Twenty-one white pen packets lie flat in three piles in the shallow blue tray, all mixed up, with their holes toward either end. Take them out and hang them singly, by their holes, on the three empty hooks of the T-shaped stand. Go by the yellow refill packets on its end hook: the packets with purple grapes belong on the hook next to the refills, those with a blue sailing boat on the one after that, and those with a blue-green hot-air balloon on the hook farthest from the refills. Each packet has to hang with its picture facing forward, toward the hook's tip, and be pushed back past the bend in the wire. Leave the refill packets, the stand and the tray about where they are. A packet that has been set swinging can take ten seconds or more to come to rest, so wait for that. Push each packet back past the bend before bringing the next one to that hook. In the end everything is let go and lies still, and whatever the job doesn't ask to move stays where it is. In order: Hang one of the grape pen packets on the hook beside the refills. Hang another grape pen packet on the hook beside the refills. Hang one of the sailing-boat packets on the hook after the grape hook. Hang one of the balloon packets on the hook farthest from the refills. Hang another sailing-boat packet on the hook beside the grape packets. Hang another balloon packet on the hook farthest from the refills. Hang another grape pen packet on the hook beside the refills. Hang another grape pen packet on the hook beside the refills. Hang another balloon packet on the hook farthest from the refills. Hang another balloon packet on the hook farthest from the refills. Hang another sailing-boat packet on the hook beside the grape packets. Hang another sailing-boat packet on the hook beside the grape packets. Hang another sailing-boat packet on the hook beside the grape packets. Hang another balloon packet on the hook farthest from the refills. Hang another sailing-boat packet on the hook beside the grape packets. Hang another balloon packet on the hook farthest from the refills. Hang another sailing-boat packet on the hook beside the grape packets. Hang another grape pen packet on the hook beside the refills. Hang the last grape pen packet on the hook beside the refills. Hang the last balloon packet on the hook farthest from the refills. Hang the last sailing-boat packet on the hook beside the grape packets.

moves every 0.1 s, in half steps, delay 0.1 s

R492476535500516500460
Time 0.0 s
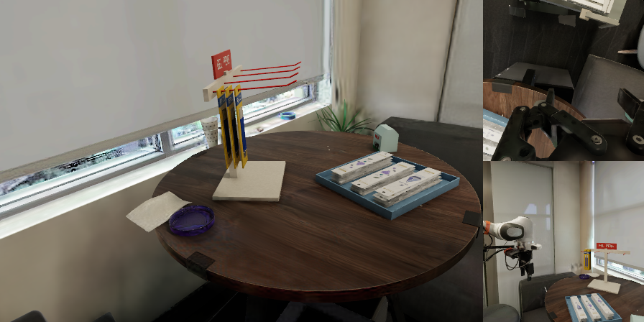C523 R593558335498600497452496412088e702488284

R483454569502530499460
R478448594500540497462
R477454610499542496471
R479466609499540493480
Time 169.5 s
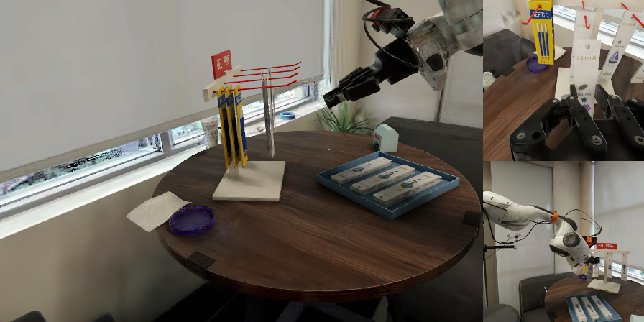C523 R541539421412546511512499599032e661474321

R480488503502508516490
R478490505503506513490
R475490504503504510490
R472492507503504510490
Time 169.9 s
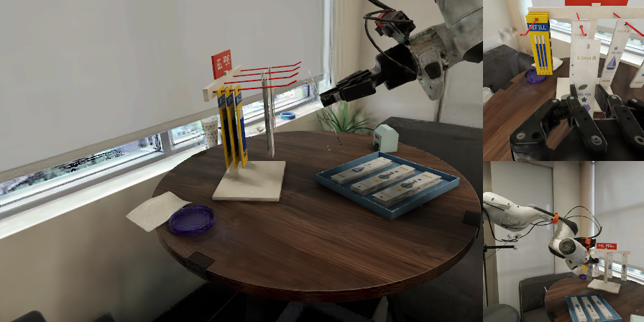C523 R539538421409538515517501599032e661474321

R475494507503504508490
R479498509
R483500508
R485500510
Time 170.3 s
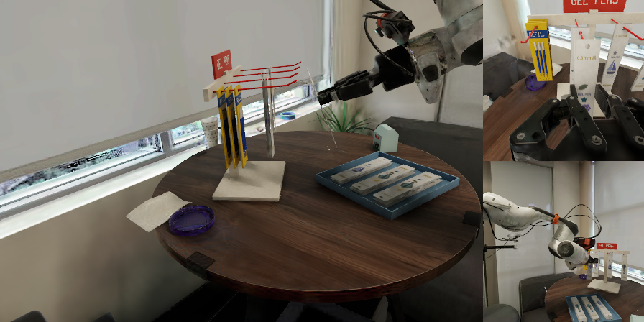C523 R538537420407534517519503598032e660474321

R486500508
R486500508
R487498510
R492496512
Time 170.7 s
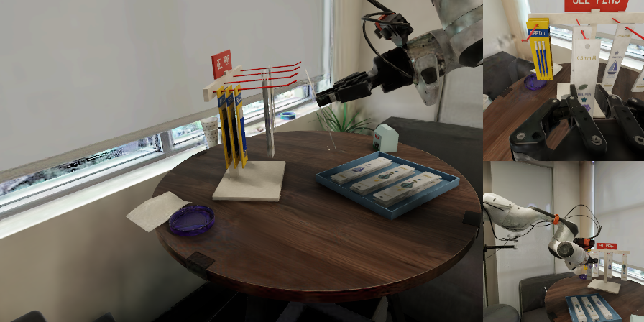C523 R537537420407534517519501598032e660474321

R494494512
R499496508
R501498504
hold
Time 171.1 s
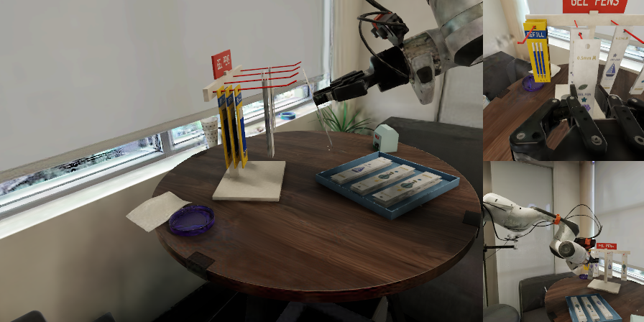C523 R536537422408534518519501598032e659475322

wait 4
R494498499
R487498500
R487498500
R488500502
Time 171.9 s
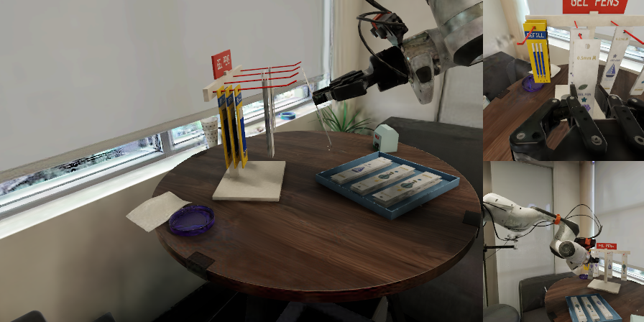C523 R535537421407534518519501598032e658475322

R492502503
R495502504
R495500504
R495500504
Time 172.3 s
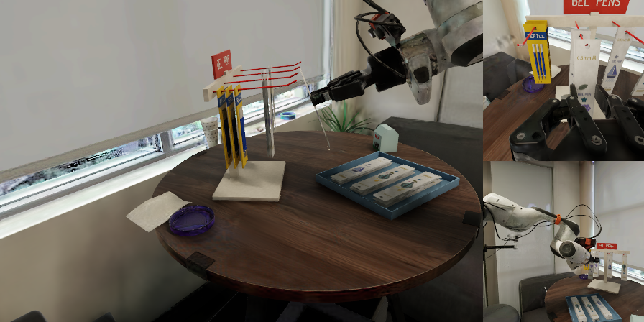C523 R534537421407533517519501598032e658475323

R497500502
hold
R497500500
hold
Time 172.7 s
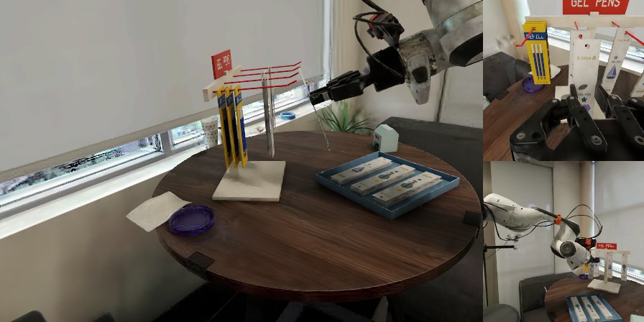C523 R534537422407533517519501598032e657475323

hold
R497500500
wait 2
R497500500
R496500501
R496500501
R494502502
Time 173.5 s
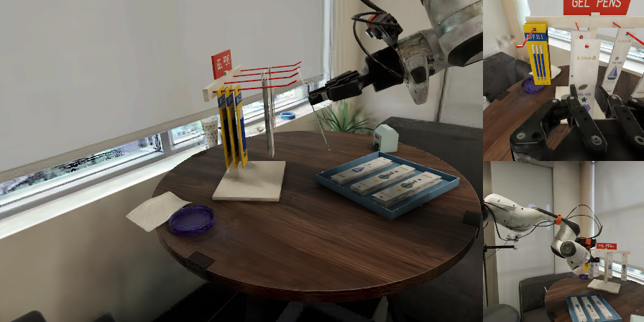C523 R533537422407533517518501598032e657475323

R494504505
R492504503
R491506505
R495504504
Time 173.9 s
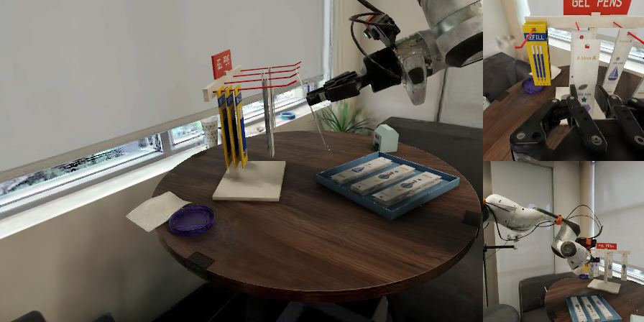C523 R532537422407533517519501598032e656475323

R497502502
hold
hold
hold
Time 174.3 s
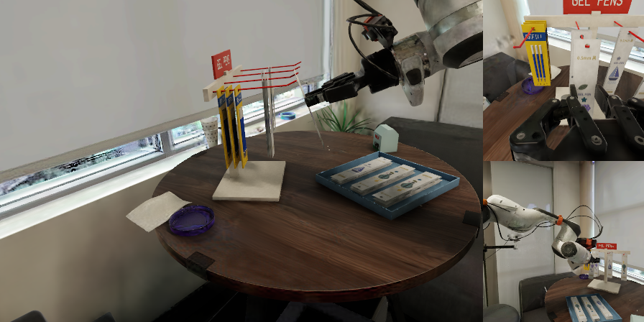C523 R531537422407533517519501598032e655475324

R494504502
R485506504501500504490
R474510505503500513490
R463514509506498523490
R451514508509496531490
R446510512510496533490
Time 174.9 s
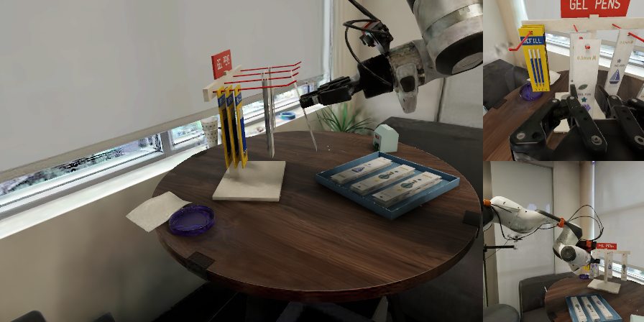C523 R528538423406527519520502598032e653476325

R448506515511496530490
R466498515510496523490
R472496512508496519490
R479496512508496517490
